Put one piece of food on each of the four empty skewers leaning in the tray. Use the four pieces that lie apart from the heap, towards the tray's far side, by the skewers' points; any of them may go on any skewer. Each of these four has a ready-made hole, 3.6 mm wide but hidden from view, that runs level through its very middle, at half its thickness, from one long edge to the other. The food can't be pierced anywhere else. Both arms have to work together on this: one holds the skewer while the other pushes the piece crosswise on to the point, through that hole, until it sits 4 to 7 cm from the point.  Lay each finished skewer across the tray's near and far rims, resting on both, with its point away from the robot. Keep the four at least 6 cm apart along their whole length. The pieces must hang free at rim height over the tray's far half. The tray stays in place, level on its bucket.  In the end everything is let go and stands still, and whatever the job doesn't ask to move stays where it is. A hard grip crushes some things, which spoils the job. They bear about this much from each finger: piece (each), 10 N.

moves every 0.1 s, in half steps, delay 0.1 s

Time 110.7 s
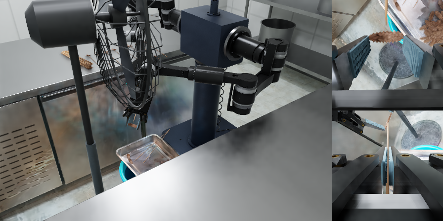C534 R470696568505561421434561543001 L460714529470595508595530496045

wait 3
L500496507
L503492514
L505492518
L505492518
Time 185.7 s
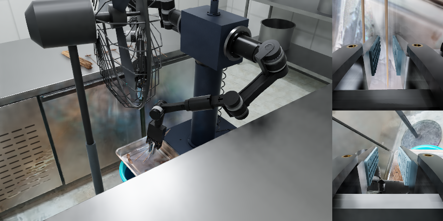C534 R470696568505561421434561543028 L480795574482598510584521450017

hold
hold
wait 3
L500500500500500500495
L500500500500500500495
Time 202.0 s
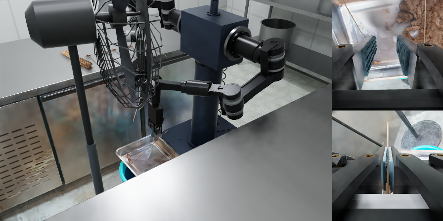C534 R470696568505561421434561543001 L485758560494600501549504413028

L482520505492510512500
L481520504494510513500
L481518504495512511500
L482516505495512511500
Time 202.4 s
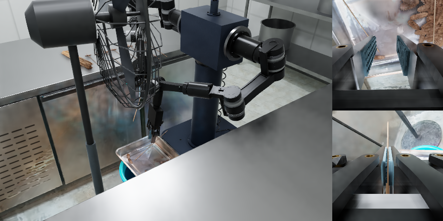C534 R470696568505561421434561543001 L481763561485599496541503409028

L479518503494510513500
L478518504495510511500
L479516505495510511500
L478516504495510511500
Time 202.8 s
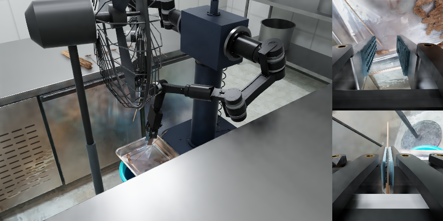C534 R470696568505561421434561543001 L476766561476597494533502406028

L478516504495510511500
L479516505495510511500
L478514504496510509500
L476514503496510509500
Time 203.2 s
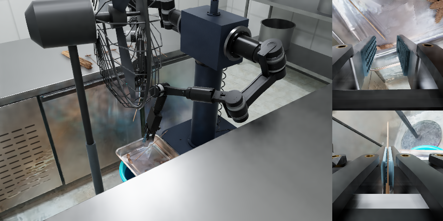C534 R470696568505561421434561543001 L471770562467594492526501403028

L478514504498510511500
L478514504498510511500
L476514503498508511500
L476512503498508511500
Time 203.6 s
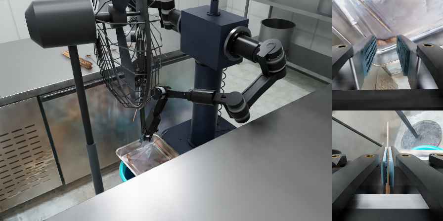C534 R470696568505561421434561543001 L466772564459591493518501402028

L477512506496510509500
L477512506497508508500
L475512505499508509500
L475510505499508509500
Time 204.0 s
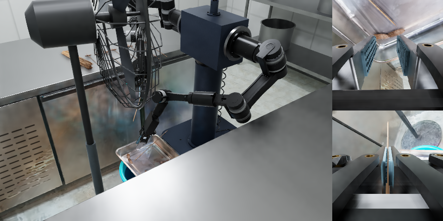C534 R470696568505561421434561543001 L460775564453588494512500401028

L476510503499508509500
L476510503499508509500
L476512503499508509500
L475510505499508509500
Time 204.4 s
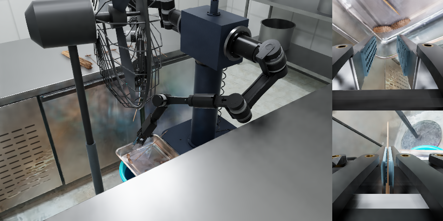C534 R470696568505561421434561543001 L455777565446584497506500400028

L475510505499508509500
L475510505499508509500
L476510503499508509500
L486504503499504504500
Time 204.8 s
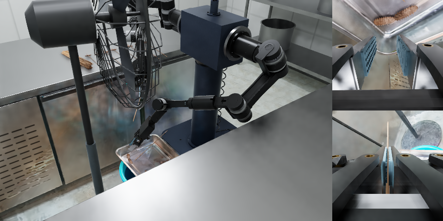C534 R470696568505561421434561543001 L449779566441581500499499400028

L491506503501502503500
L486512503499504504500
L485512504498506506500
L488508504499504504500
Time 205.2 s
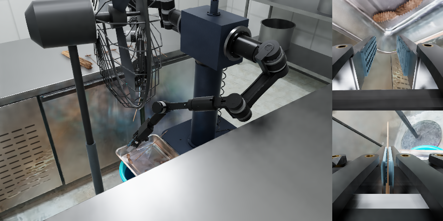C534 R470696568505561421434561543001 L446781566438578501496498400028

L492510502
L494512501501502503500
L496512502
L496512502
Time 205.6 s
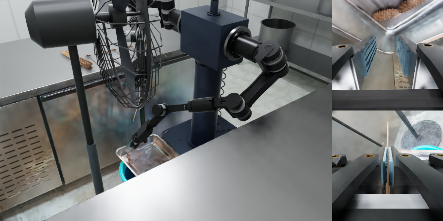C534 R470696568505561421434561543001 L445784567436577502495498400028

L496510499499502502500
L497506501
L497508501
L499508502
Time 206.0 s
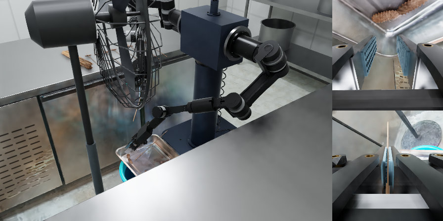C534 R470696568505561421434561543001 L444786567436577502494498400028

L500506500
L500506500
L500506500
L500504500
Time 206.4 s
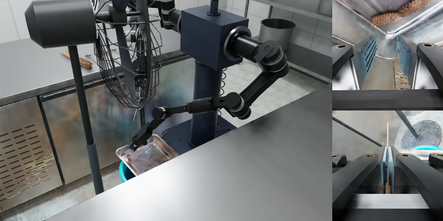C534 R470696568505561421434561543001 L444787567436577502494498400028

L500504500
L500506500
L500506500
L499504502
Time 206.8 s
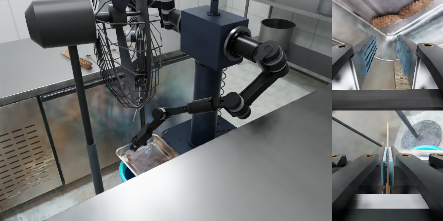C534 R470696568505561421434561543001 L444788567436577502494498400028

L500504500
L500504500
L500504500
L500504500
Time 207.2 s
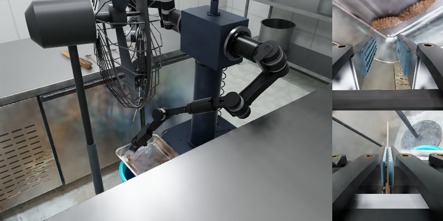C534 R470696568505561421434561543001 L444789567436577502494498400028

L500504500
L499504502
hold
hold
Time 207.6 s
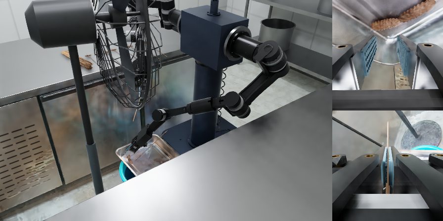C534 R470696568505561421434561543001 L444790567436577502494498400028

hold
hold
L493504500500500500479
L484510499500500500479
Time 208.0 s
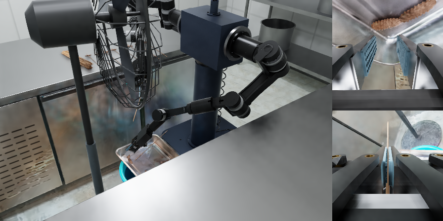C534 R470696568505561421434561543001 L443790567436577502493498400024

L484508502502500501488
L488506504502500501507
L488508504500500500507
L488508504500500500505
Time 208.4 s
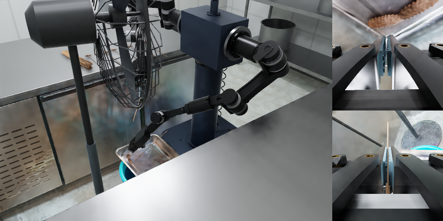C534 R470696568505561421434561543001 L440792567435576503493498400002

L493504503500500500505
L498508499500498500505
L499512502500500500505
L499512502500500500505
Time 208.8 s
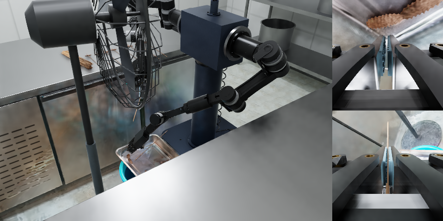C534 R470696568505561421434561543001 L439794567435576502493497400003

L498510503503500499505
L499506502
hold
hold
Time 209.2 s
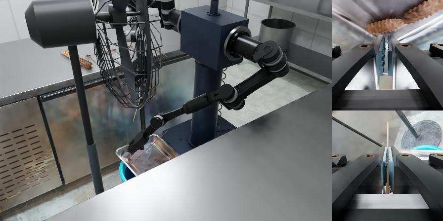C534 R470696568505561421434561543001 L439796567436577503493498400003

L502500501
L506500502
L507502500
L506502502
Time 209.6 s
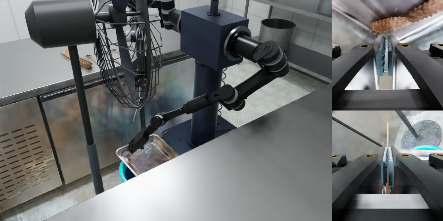C534 R470696568505561421434561543001 L439795568435576504493499400003

L506500499
L506500499
L504500501
L504500501
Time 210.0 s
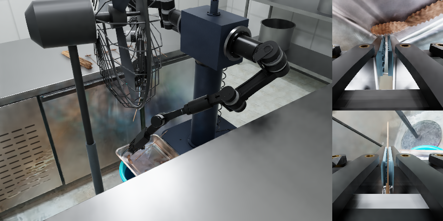C534 R470696568505561421434561543001 L440796568435576504493499400003

L504500501
L506500499
L506500499
L506502499
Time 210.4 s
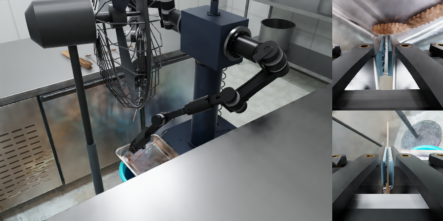C534 R470696568505561421434561543001 L441795568435576504493499400003

L506502499
L504500501
L504500501
hold
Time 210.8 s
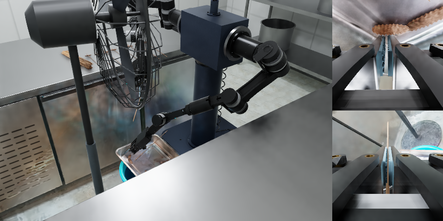C534 R470696568505561421434561543001 L442796569435576504493499400003

hold
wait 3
L511500502498508499500
L517500507498516496500
L519502503499518494500
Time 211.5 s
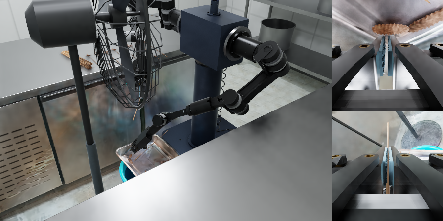C534 R470696568505561421434561543001 L444796569436577506488498401003

L520502506500516493500
L518502505500514493500
L515502506499512494500
L509500504499506497500
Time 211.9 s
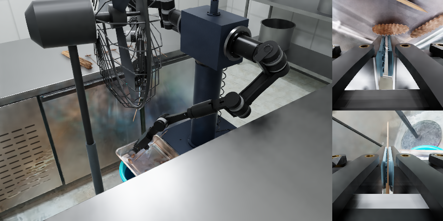C534 R470696568505561421434561543001 L448796571441580513475497403003

L509500504499504497500
L514502505499506497500
L512502503499506497500
L512502503
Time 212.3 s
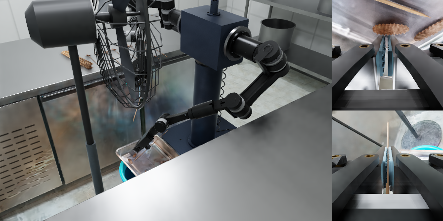C534 R470696568505561421434561543001 L450796572443581515471497404003

L511500505499500497500
L509500504
L507500504499502497500
L503500502
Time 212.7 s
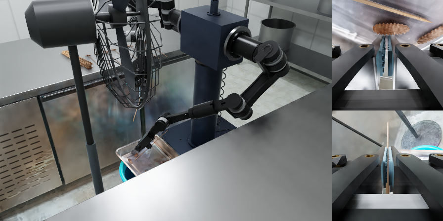C534 R470696568505561421434561543001 L452796573445582515470498405003

L501500503
hold
L501492498
L500482500
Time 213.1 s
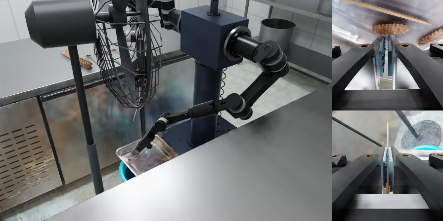C534 R470696568505561421434561543001 L453796573446583516469498405003

L499480502
L499482497
L499490497
hold
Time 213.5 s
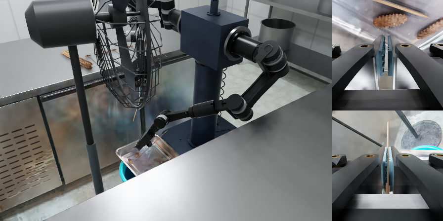C534 R470696568505561421434561543001 L453793573446583516469498405003

hold
hold
L504494498502490494540
L507488493503482488540
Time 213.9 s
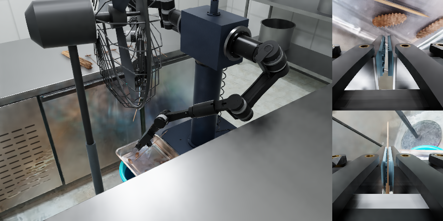C534 R470696568505561421434561543001 L453793572446583515471499404008

L504490493498488489540
L503494495495492489520
L501496498495492489508
L501498498497494493500
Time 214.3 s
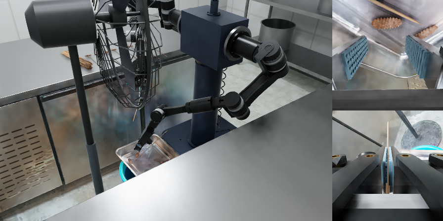C534 R470696568505561421434561543001 L455791571453588509480499402052

L500500500
L500504500
L500506500498500499500
L500504500
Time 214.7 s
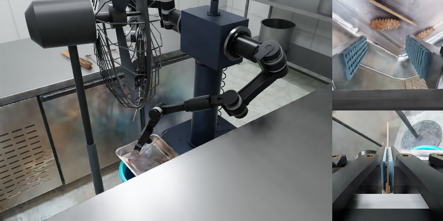C534 R470696568505561421434561543001 L455791571454589507482499402052

L501504503499500497500
L500504500
L500504500498500499500
hold
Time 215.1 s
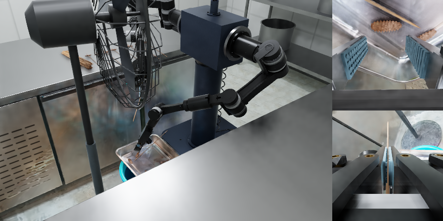C534 R470696568505561421434561543001 L455792571456589506482498402052

hold
hold
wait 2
L499506502
L499510502
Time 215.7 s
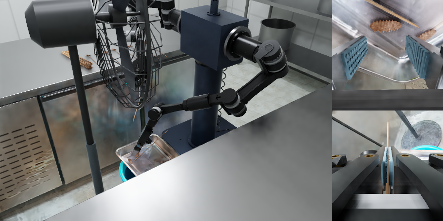C534 R470696568505561421434561543001 L455793571456590506482498402052

L501508503
L499508502
L500508500
L500506500
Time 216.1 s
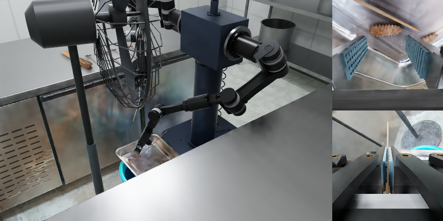C534 R470696568505561421434561543001 L455795571456590506482498402052

L500504500
L502506501
L502506501
L500504500
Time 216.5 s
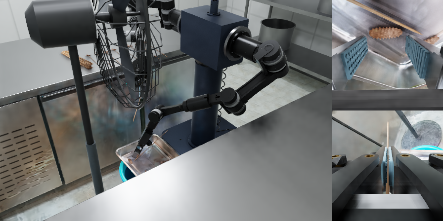C534 R470696568505561421434561543001 L455796571456590506482498402052

L500504500
L502504501
L502504501
L500504500
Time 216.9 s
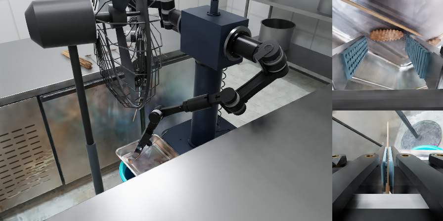C534 R470696568505561421434561543001 L455797571456590506483498402052

L500504500
L503502499
L506502499
L504502501
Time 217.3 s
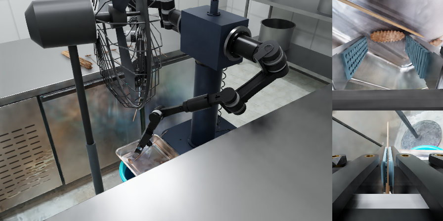C534 R470696568505561421434561543001 L456797571456590506482498402052

L503502499
hold
hold
hold
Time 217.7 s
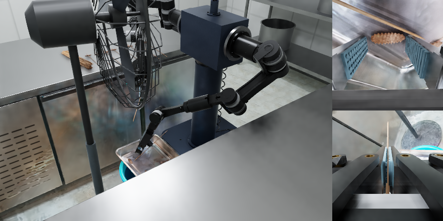C534 R470696568505561421434561543001 L456798571456590506482498402052

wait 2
L501500498500498500491
L500500500500500500491
L500500500500500500494
hold
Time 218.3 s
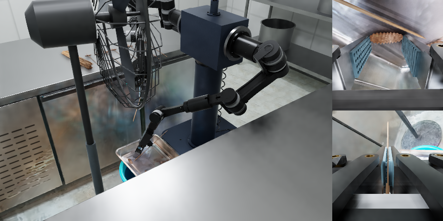C534 R470696568505561421434561543001 L456797571456590506482498402042

hold
hold
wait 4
L502490501
L500480500
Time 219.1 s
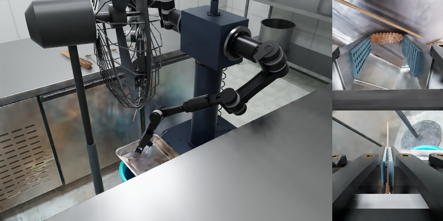C534 R470696568505561421434561543001 L456797571456590506483498401043

L499476502
L501476498
L499476497
L499476497
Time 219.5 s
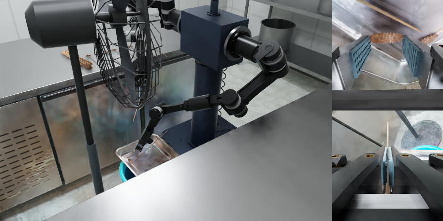C534 R470696568505561421434561543001 L456792572456589506483498401043

L500476500
L498476499
L499486497
hold
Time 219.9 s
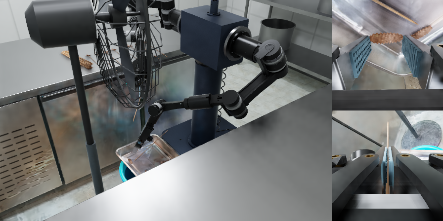C534 R470696568505561421434561543001 L456787571456589506483498402043

hold
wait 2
L504492493499496497500
L507484486499492497500
L505486486
